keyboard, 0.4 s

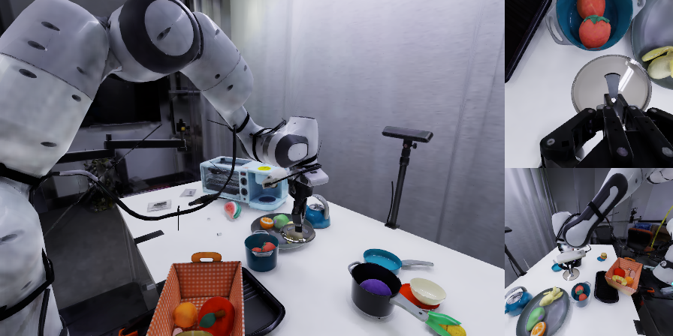R 137 406 725, 0 100 2, 35 -2 94, 13. Camera 552, -1 27 96, 100 3 0

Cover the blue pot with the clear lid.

> r1 x13
